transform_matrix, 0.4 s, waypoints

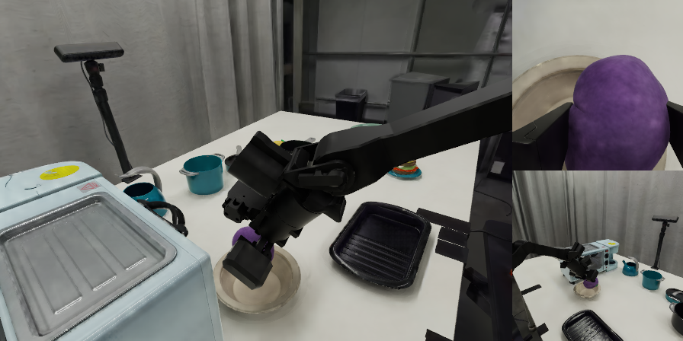R 570 119 92, 60 -12 -79, 6 -98 20, 53. Camera 346 425 430, 50 -73 -46, -84 -55 -5
matrix: 0.798 0.063 0.600 0.570 0.170 -0.978 -0.124 0.119 0.579 0.201 -0.790 0.092; gripper: 0.053

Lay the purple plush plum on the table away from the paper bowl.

matrix: 0.797 0.074 0.600 0.572 0.179 -0.977 -0.117 0.108 0.577 0.201 -0.792 0.121; gripper: 0.048
